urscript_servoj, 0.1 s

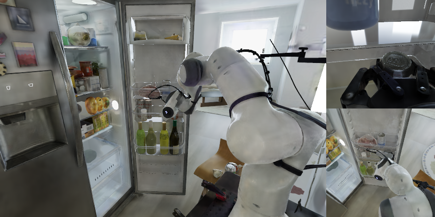R joints -25 54 -9 -79 -133 143 -30, 715 -518 995, 52 -83 -20, -85 -53 0, 67. Camera -34 433 1384, 64 -70 -32, -74 -68 0
servoj([-0.4417, 0.9381, -0.1492, -1.3850, -2.3154, 2.4990, -0.5243])
rq_move(60)

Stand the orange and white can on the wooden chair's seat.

servoj([-0.3453, 0.8945, -0.1825, -1.5674, -2.4674, 2.1520, -0.2838])
rq_move(176)
